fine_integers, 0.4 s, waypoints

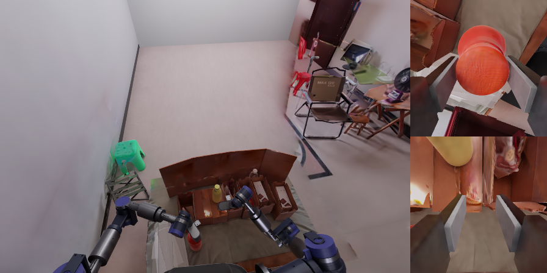R 434 -181 255, 35 3 -94, 11 -99 0, 30. L 282 52 278, 3 -6 -100, -85 -53 1, 45. Camera -60 -16 1464, 69 -4 -73, -8 -100 -2
43370,-18110,25480,-30716,-1659,-5562,2952,28215,5199,27758,27120,-15075,867,4460

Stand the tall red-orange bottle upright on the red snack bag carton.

43292,-18135,25135,-30745,-1663,-5502,2713,28555,5104,31915,27124,-15053,865,0
